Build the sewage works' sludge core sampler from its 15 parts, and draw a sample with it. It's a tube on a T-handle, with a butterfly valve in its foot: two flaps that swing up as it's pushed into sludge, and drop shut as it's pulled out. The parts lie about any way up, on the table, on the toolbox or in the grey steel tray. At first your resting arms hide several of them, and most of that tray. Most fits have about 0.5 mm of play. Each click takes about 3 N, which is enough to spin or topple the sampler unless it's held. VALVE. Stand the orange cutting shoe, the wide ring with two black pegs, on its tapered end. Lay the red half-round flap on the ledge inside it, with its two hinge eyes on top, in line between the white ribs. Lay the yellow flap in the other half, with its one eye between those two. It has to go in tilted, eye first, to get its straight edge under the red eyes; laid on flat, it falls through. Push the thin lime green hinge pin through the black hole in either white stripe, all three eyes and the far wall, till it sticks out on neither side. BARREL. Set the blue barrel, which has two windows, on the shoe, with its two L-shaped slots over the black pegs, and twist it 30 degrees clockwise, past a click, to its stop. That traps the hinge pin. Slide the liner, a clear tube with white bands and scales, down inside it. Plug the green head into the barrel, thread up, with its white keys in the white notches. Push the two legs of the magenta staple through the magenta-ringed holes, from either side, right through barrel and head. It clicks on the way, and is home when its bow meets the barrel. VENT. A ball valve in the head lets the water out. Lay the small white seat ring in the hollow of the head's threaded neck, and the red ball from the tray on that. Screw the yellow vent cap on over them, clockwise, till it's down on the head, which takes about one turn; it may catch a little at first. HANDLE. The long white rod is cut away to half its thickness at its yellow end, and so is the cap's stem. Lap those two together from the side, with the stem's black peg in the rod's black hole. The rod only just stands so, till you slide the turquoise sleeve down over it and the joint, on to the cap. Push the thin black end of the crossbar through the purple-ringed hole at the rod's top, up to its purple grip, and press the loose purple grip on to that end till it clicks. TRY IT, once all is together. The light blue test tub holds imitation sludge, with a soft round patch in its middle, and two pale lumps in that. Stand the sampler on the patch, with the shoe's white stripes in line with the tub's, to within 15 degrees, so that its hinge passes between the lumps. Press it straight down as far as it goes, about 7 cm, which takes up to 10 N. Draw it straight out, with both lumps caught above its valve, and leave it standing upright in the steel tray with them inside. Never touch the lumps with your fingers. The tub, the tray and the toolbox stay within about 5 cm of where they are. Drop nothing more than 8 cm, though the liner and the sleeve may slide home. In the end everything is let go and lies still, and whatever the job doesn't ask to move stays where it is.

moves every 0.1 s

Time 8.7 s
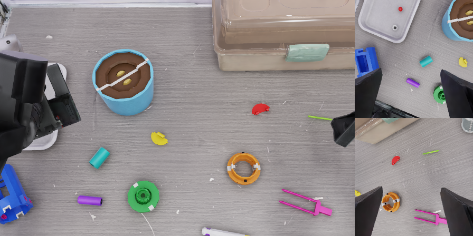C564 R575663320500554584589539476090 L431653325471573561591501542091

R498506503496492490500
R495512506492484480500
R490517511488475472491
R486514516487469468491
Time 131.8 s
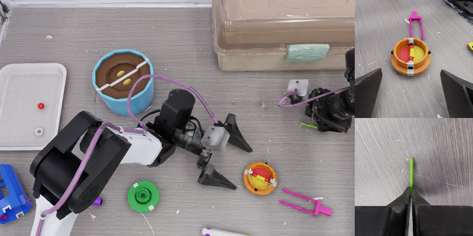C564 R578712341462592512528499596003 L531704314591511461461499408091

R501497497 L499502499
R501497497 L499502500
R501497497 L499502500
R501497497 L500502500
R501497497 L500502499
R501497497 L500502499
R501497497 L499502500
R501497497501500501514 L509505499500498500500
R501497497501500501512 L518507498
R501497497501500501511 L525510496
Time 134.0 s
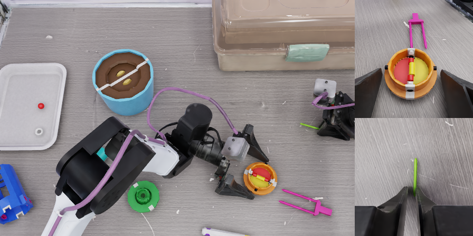C564 R577711340433572519530502595014 L541709310592510461461497408091

R506494505506500505500
R506494505505500501500 L500500500501500500473
R506495504505499500500 L499501500500500500473
R507495505505500500500 L499501500500500501481
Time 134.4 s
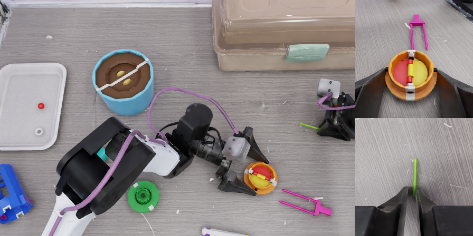C564 R577711340431570520530502596014 L542709310592510462462498408076

R507495505505500500500 L499501500500500501489
R506495504504500500500 L499501500500500501489
R505495504504500499500 L499501500500500501489
R504495504503500499500
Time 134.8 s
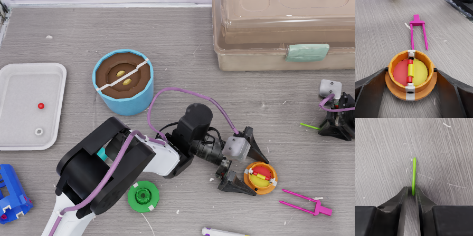C564 R578711340431569521529500596014 L542709310592510462462498408076

R502495503
R502495502
R501495502
R500495502
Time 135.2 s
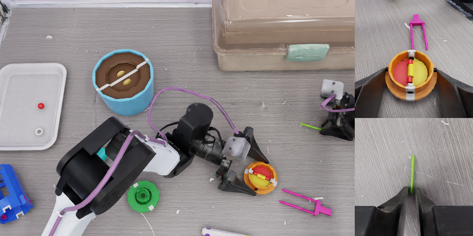C564 R579711340431569521529500596014 L542709310592510461461498408076

R500495502
R500495502
R500495502
R500495502
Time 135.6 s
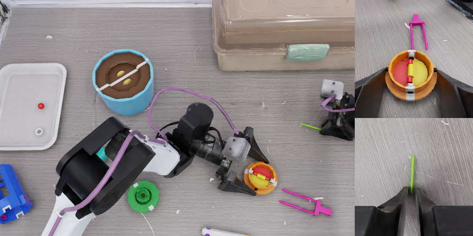C564 R579711340431569521529500596014 L542709310592511461461498408076

R500496502
R500496502
R500497502
R500498502
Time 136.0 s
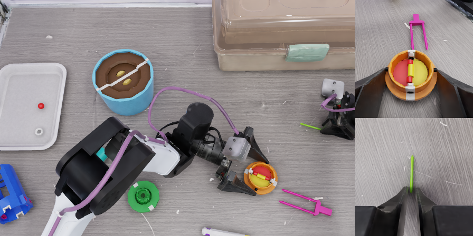C564 R579711341431569522529499596014 L542709310592511461461498408076

hold
hold
hold
hold
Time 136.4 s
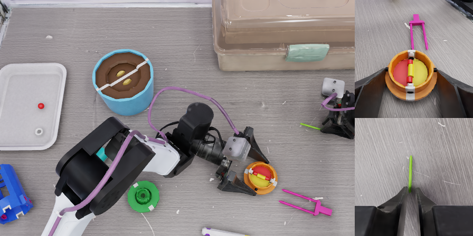C564 R579710341431569522529498596014 L542709310592511461461498408076

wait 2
R500501500500501500500
R499502501
R499503500
R498504500500502500500
R498504499
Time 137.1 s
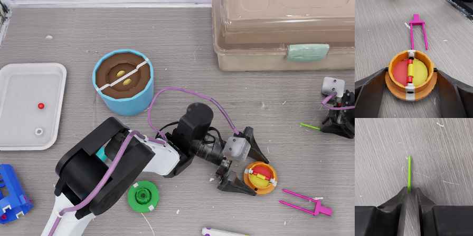C564 R579710342431569523530498595014 L541709310592511462462498408076

R497505499
R497506496500502500500
R497508495
R496509493
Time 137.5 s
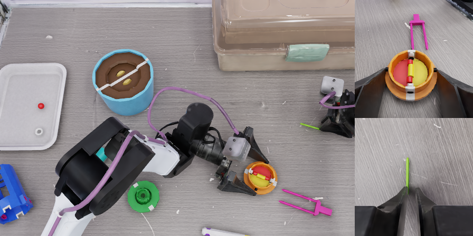C564 R578710342432569525532497595014 L541709310592511462462498408076

R497508494498501500500
R497507493
R497507493
R498507493
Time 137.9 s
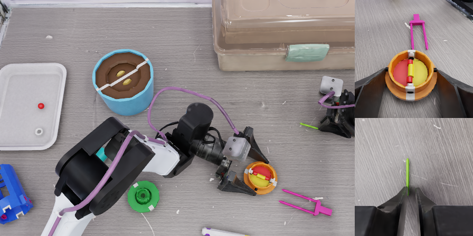C564 R578710342432569525532497595014 L541709310592511462462498408076

R498507493
R499507493
R499507494
R500505496
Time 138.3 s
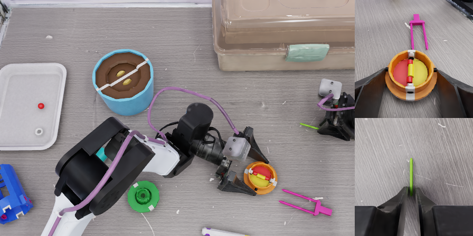C564 R577711341432569525532498595014 L541709310592511462462498408076

R500503499
R500503499
R500503499
R500503499
R500503499
R500503499
R500502499
R500502499
R500502499
R500502499
R500502499
R500502499
R500502499
R500502499
R500502499
R500502499500500500485
R500502499500500500485
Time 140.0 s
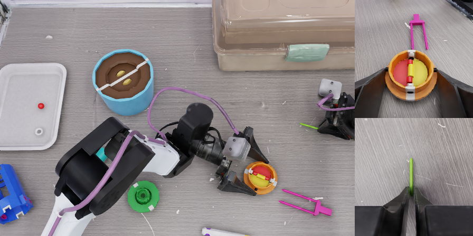C564 R577711341432569525533498594006 L541709310592511462462498408076

R501502499500500500491
R500502498
R500502498
R500502498
R500502498
R500502498
R500502498
R500502498
R500502498
R500502498
R500502498
R500502498
R500502498
R500502498
R500502498
R500502498
R500502498
R500490496499501501497
R500478494499502501497
R496473476500504501497
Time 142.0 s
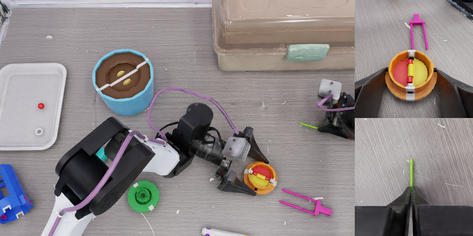C564 R577711340432569525533498594003 L541709310592511462462498408076

R492468459502505501497
R486470440502506502497
R484475435503507502497
R484482434501508503497
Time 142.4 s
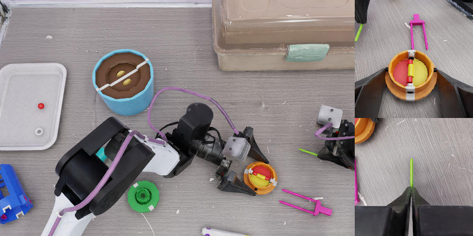C564 R572706318434570527537500593003 L541709310592511462462498408076

R484487434500508503497
R483489447502509503497
R480492456503510502497
R474499476502505503497
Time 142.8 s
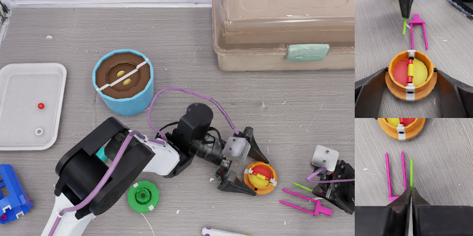C564 R565705299436570532542497591003 L541709310592511462462498408076

R470505493501500503497
R480503507501500503497
R491500512501502503497
R500494514503504502497
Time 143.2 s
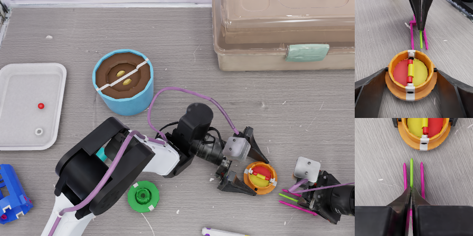C564 R559708296434570529540500592003 L541709310592511462462498408076

R500491514504503502497
R500491511503503502497
R500491510503502502497
R500492509503502502497
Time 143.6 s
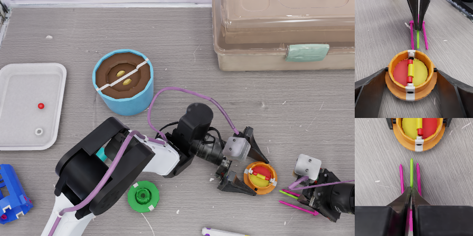C564 R559708297435570530542499591003 L541709310592511462462498408076

R500492508503501502497
R500493507503501502497
R499493506502500502497
R498494504
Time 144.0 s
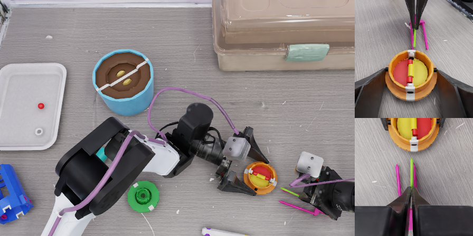C564 R559707299435569533543498590003 L541709310592511462462498408076

R497495502
R497498500
R498499498
hold
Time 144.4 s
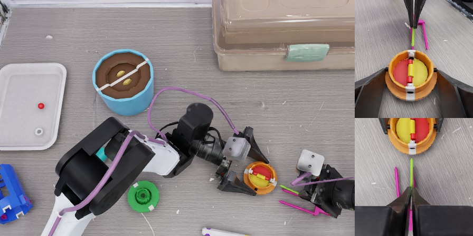C564 R559706299434568533543497590003 L541709310592511462462498408076

hold
hold
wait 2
R498500503501501500497
R495500507501503500497
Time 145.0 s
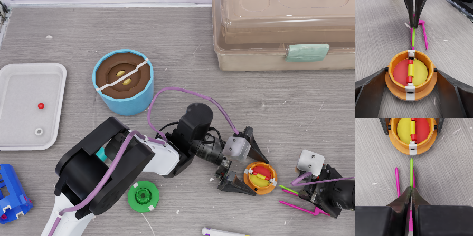C564 R559706299434567533543498590003 L541709310592511462462498408076

R493500507501502500497
R490501505
R494503503
R498504502
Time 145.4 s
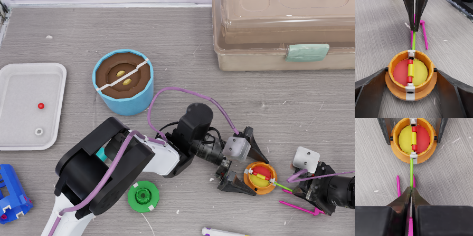C564 R556705300432566533543499590003 L541709310592511462462498408076

R502505502501501497497
R503505502501501497497
R503505502501501497497
R502505502501501497497
R502505502501501497497
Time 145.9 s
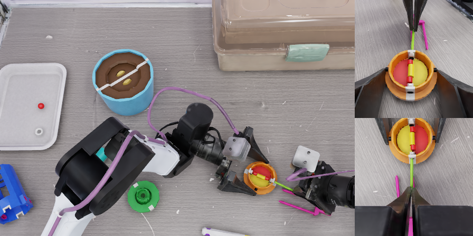C564 R556705301433566534543498590003 L541709310592511462462498408076

R502505500
R501504499
R501504498
R500503497
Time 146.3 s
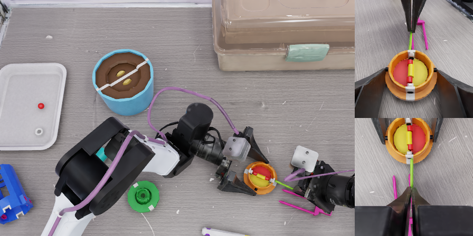C564 R556706302434567535544496590003 L541709310592511462462498408076

R500502497
R500501497
R500501498
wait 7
R504501495499498499497
R508501491499496498497
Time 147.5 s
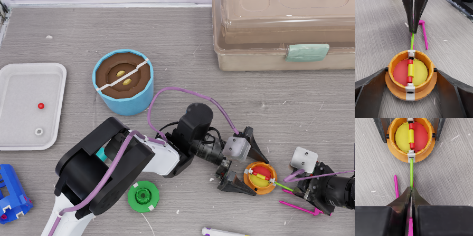C564 R556706300435568534543497590003 L541709310592511462462498408076

R512500493500497497497
R513497498502498498497
R509495502503499499497
R504494504504498500497
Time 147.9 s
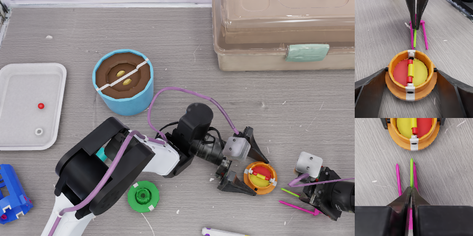C564 R560708298436570532544498590003 L541709310592511462462498408076

R499493507504499500497
R496492511504500500497
R493492512504500500497
R492492513504500500497
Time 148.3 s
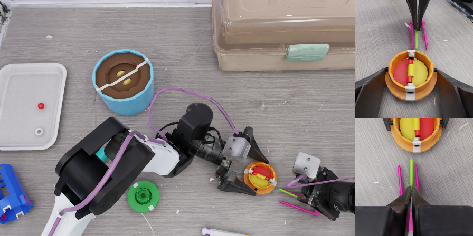C564 R558708298436570531542498591003 L541709310592511462462498408076

R492493513504500500497
R492493512504500500497
R494494512504500500497
R497494511504500501497
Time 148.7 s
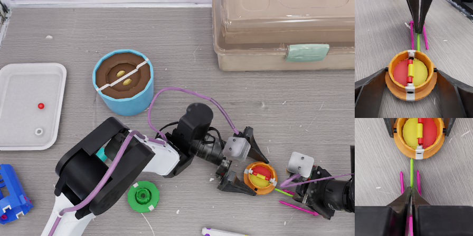C564 R556707298436571530541498591003 L541709310592511462462498408076

R500494511504501501497
R500494511504500501497
R500494511504500501497
R500494511504500501497
R500494511504500501497
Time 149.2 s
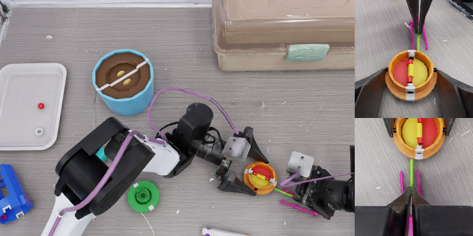C564 R556708298436571530542499591003 L541709310592511462462498408076

R499493511504500501497
R499493510504500501497
R499493510504500501497
R498493509504500501497
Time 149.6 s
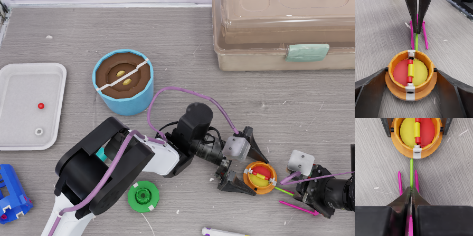C564 R556707299436571531542498591003 L541709310592511462462498408076

R498494508504499501497
R498495506504499501497
R498496505 L501500499
R498501496
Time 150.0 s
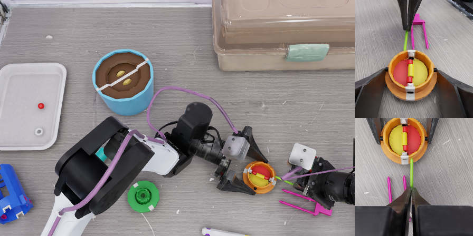C564 R556705304436568537542491590003 L541709311592511462462498408076

R499506488495500500497
R500507487494500500497
R500506488495500500497
R500506488495500500497
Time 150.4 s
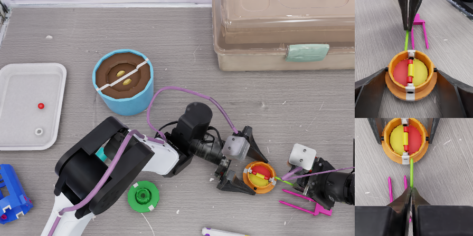C564 R556705303436568536542492590003 L541709311592511462462498408076

R500506490496500500497
R500505492496500500497
R500505494497500500497
R500504496
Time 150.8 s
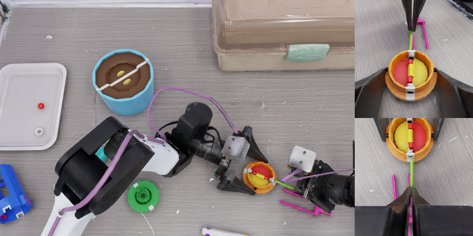C564 R556705302436569534542495591003 L541709311592511462462498408076

R500503498
hold
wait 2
R499500502
R498499503
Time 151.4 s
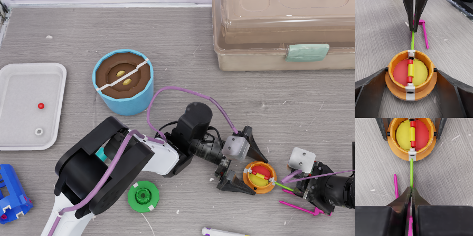C564 R556706301436569533542496591003 L541709311592511462462498408076

R497499503501501500497
R497498504
R497498505
R498498506503502500497
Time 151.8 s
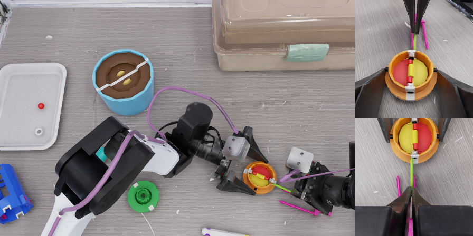C564 R555706300435569532542498591003 L541709310592511462462498408076

R497498507503500499497
R495498508504499499497
R496497510505499499497
R497496510505499500497
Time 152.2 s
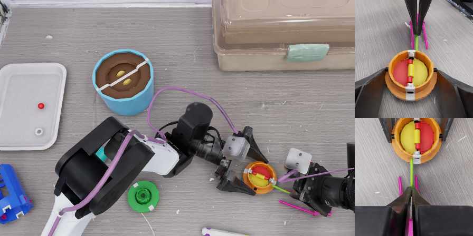C564 R555707300436570531542499591003 L541709310592511462462498408076

R497496510505499500497
R497496510505499500497
R497496510505499500497
R497496510505499500497
R497496510505499500497
R497496510505499500497
R497496510505499500497
R497496510505499500497
R497496510505499500497
R497496510505499500497
R497496510505499500497
R500496506504498501497
R503496502503496502497
R507496503503498502497
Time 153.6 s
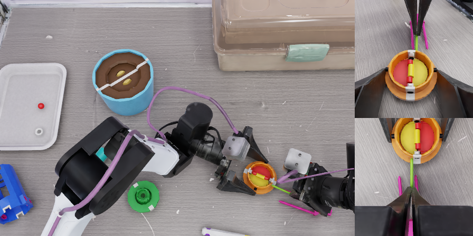C564 R555707300435570531541498591003 L541709310592511462462498408076

R512496504502500503497
R510496503
R506496501
R502496501
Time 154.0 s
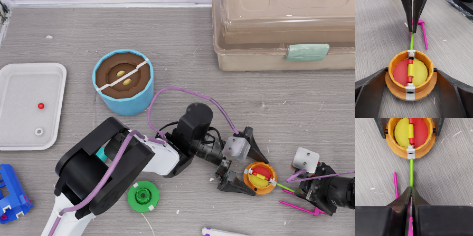C564 R557707300434568533543498590003 L541709310592511462462498408076

R501496501
R500496503
R499495504501500499497
R497495504
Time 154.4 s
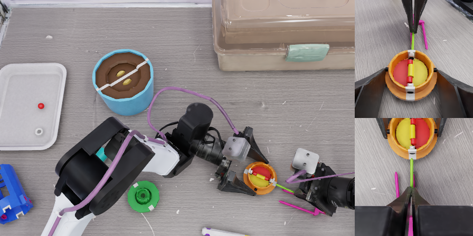C564 R557707300434568532542499591003 L541709310592511462462498408076

R496495504501500499497
R498495505
R501495507
R502495507
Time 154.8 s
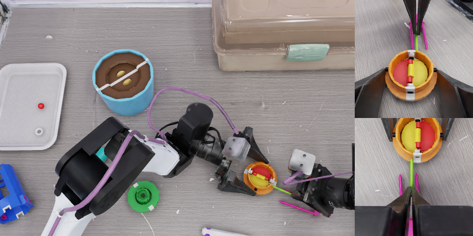C564 R555707299433568530541500591003 L541709310592511462462498408076

R503495508502502499497
R503495508502502499497
R503495508503501499497
R503496506
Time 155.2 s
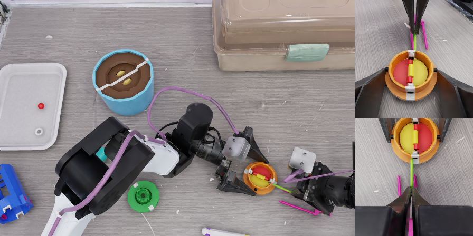C564 R555706300433567531541499591003 L541709310592511462462498408076

R503499504
R502499504
R502499504
R502499503
hold
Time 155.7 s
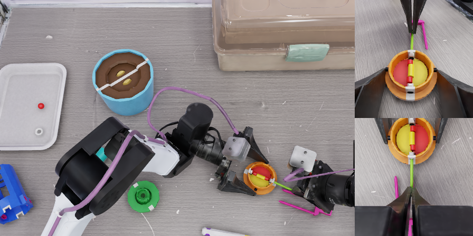C564 R556706301433567532541497591003 L541709310592511462462498408076

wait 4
R499500499
R499501500
R498501500
R497501500
R496501500
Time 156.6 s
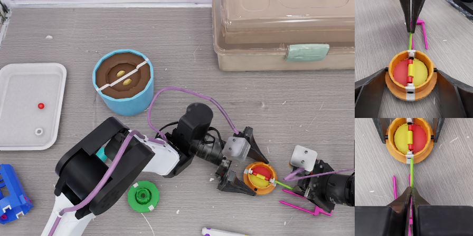C564 R556706302434568533542497591003 L541709310592511462462498408076

R495501499
R495501499
R496501499
R496500499
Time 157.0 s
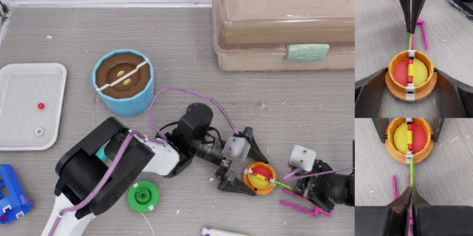C564 R556706302435568533542497591003 L541709310592511462462498408076

R496500499
R496500499
R496500499
R496500499
R497500500
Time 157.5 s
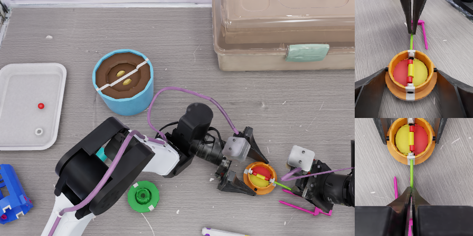C564 R555706302434568532542497591003 L541709310592511462462498408076

hold
hold
hold
R498500501
R497500502500501501497
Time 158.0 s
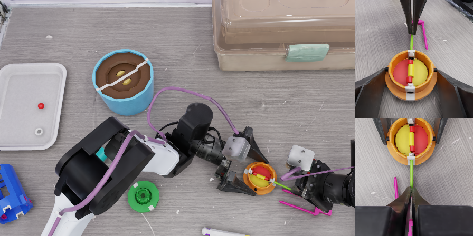C564 R555706302434568532542498591003 L541709310592511462462498408076

R496500502
R496499503
R496499503
R496499503
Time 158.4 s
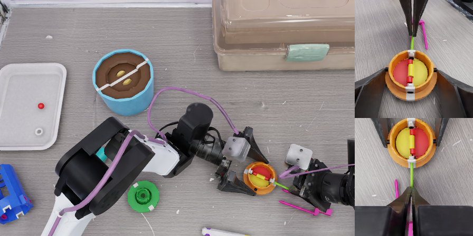C564 R554706302434568532543499590003 L541709310592511462462498408076

R496499503
R496499502501499500497
R497499502
R498499501
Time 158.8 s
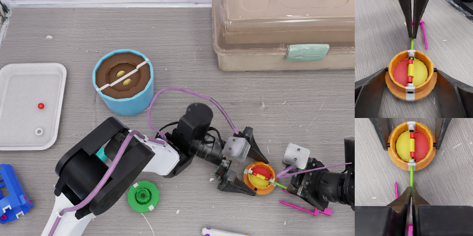C564 R553706302434568532542498591003 L541709310592511462462498408076

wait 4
R499499502
R499499502
R498499503
R498499503
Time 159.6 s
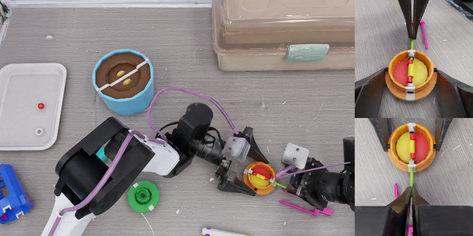C564 R552706303434568532542498591003 L541709310592511462462498408076

R497499503
R497499503
R497499503
R497499502
